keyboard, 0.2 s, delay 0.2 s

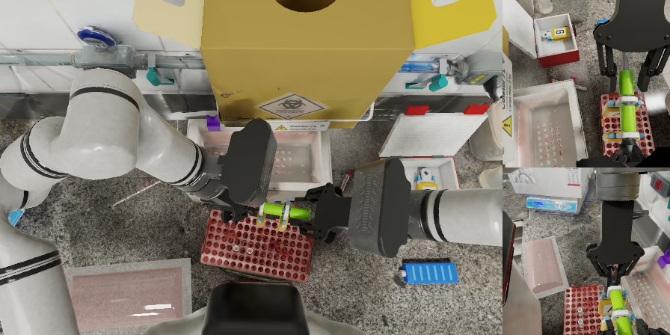R 84 518 78, -60 79 13, 21 0 98, 33. L -3 549 97, 39 92 -8, -21 0 -98, 8. Camera 845, 0 96 29, 100 0 0

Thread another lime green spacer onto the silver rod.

R> d10 r14 s1 k1 e1 L> x8
